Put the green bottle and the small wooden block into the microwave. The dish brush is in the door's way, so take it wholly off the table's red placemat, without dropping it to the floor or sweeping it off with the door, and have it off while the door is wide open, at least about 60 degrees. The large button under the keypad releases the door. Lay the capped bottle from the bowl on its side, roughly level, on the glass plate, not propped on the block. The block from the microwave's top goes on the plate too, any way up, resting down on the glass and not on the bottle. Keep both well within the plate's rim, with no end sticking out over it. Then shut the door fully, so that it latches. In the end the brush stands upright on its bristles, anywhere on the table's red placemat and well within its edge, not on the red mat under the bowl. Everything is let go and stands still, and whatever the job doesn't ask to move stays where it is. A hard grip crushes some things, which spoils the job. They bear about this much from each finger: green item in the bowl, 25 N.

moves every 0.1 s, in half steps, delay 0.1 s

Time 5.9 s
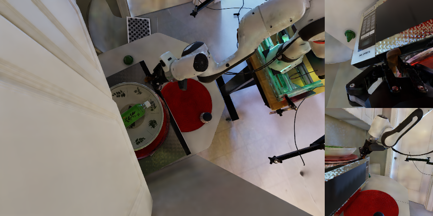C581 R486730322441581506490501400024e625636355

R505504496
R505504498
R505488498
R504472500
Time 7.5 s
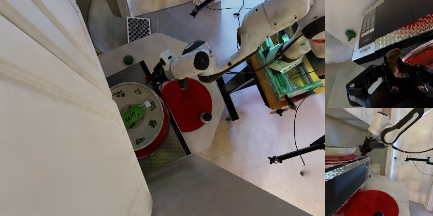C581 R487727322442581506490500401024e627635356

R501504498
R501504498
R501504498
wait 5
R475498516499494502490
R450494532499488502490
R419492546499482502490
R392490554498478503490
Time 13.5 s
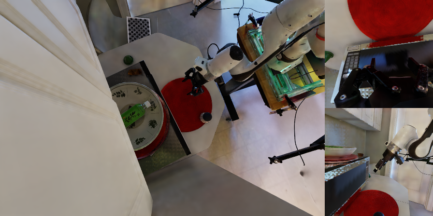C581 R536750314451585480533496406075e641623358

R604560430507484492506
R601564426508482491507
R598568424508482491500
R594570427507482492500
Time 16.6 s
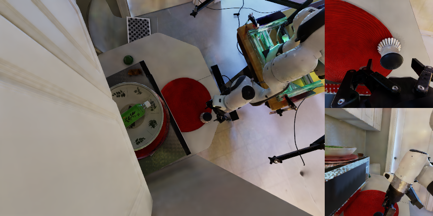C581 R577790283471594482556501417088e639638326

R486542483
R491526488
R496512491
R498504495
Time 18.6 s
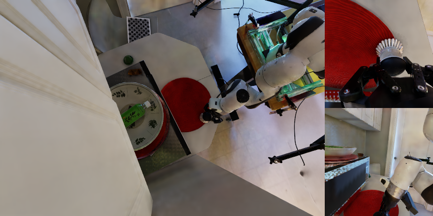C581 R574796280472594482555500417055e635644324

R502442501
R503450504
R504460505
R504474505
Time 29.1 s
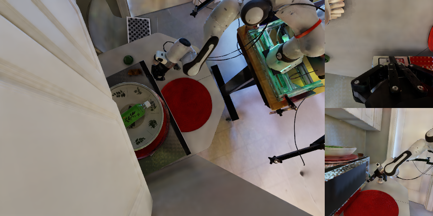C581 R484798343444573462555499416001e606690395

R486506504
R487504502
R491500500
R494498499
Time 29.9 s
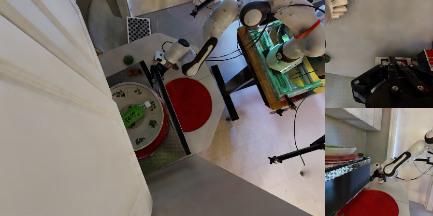C581 R482799343443573463555500416001e606692395

hold
hold
hold
hold
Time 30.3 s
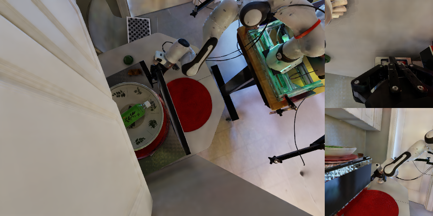C581 R482799343443573463554500416001e606692395

R512498507
R525498512
R539494520
R553490528
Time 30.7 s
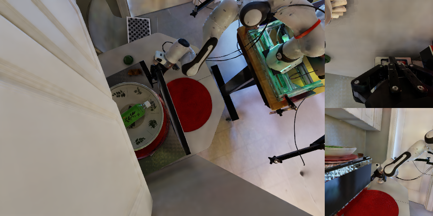C581 R482799343443573463554500416001e606692395

R580474545
R603458558
R618428564503498495499
R625402563505498491499
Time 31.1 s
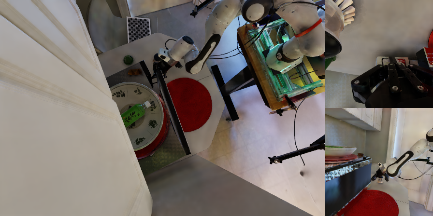C581 R487796348441572463554501416001e608686399

R605370545508498486499
R587350526507498483499
R572340511508496482499
R565342507509496480499
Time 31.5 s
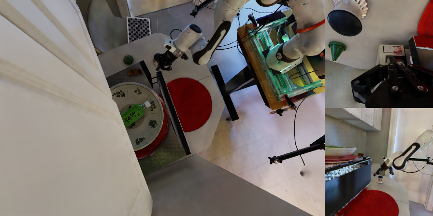C581 R494777353442573464554501416001e614668405

R561348506511500476499
R558356507512504475499
R552360497514512471499
R547362490515518469499
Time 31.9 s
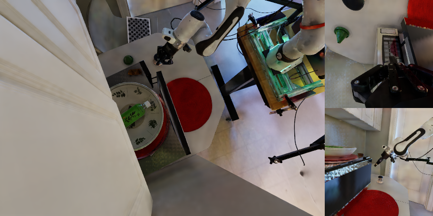C581 R495751353448578467553500415001e623648403

R540362479515526465499
R531362469517532461499
R521358463517536461499
R510358462519538462499
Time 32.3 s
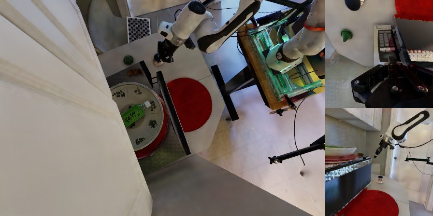C581 R498730348458588478543498410001e630634391

R498390442515534465499
R486424423510530469499
R473488405506520478499
R461542398503510486499
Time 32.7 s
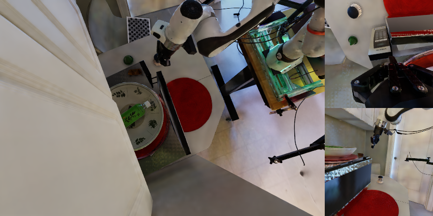C581 R497708337469595493526501403001e631630377

R457588409499502490499
R459612426498500492499
R470620463498498492499
R478616490
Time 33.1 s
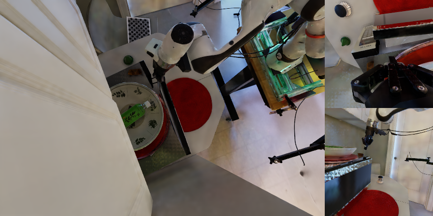C581 R493716322472596495522501403001e623637370

R485608506
R490604513
R496600511
R500598509
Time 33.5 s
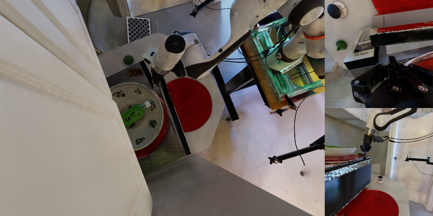C581 R490730322473596495522501402001e617644369

R506574506
R510552503
R512532502
R512522502
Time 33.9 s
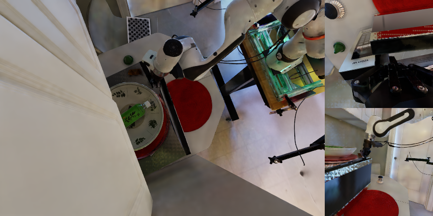C581 R489738322473596494522500402001e615647369

R527520506
R538518510
R549512514
R556502518
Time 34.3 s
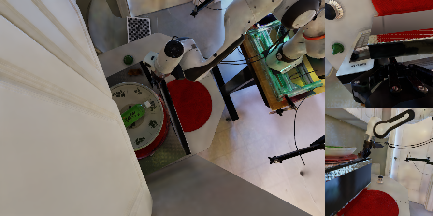C581 R490740321473596494523500403001e615646369

R572496520
R584494517
R608498508
R627500498501496494499
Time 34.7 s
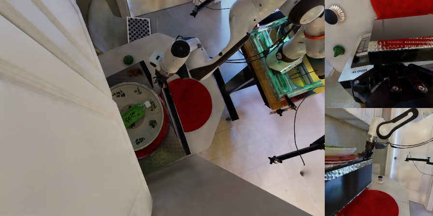C581 R496740323472596494523501403001e619641370

R648502485500492491499
R661500478500488488499
R666500469500486488499
R667500468502484488499
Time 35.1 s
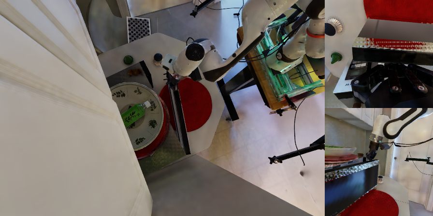C581 R513741318475597494527501404001e628632370

R661498462504482489499
R657498457504480489499
R650496453503476490499
R646496452503474490499
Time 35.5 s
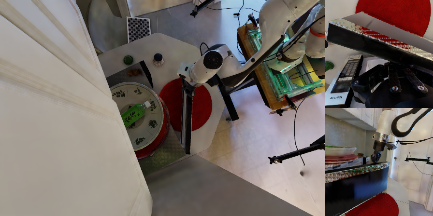C581 R533741310481598494534501406001e638624367

R641496449503474490499
R639496445504472489499
R634494442506472490499
R633494439506470490499
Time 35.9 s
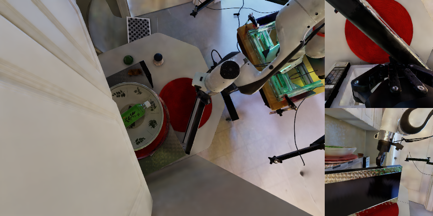C581 R552741300486599493544500410001e647619364

R632494436509468489499
R631494434510468487499
R625494433509468489499
R619492431506468490499
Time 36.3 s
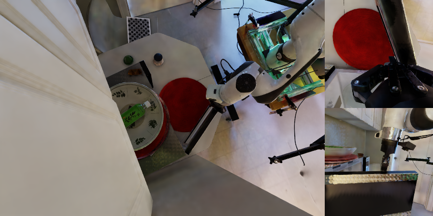C581 R570741288491599495555501417001e653617360

R607490432505468491499
R599490434505470491499
R585490442504472493499
R576490446503474495499
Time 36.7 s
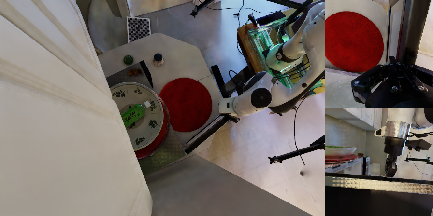C581 R584741277494600496566501425001e657616356

R551490467503482495499
R531492485503488495499
R517492498502492497499
R510492503502494497499
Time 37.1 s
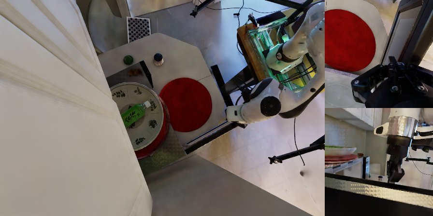C581 R591741271495600496571501429001e658616355

R510492503502494497499
R510492503502494497499
R508490502500494496499
R507492499
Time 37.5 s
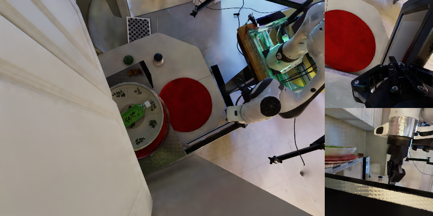C581 R591741271496600497572501430001e659615355

R503492499
R500496500
hold
hold
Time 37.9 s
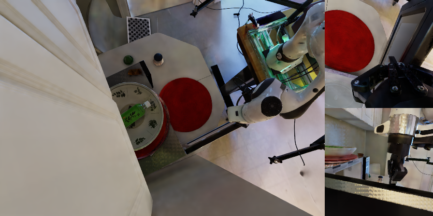C581 R592739271497600497573500431001e660615355

hold
hold
hold
hold
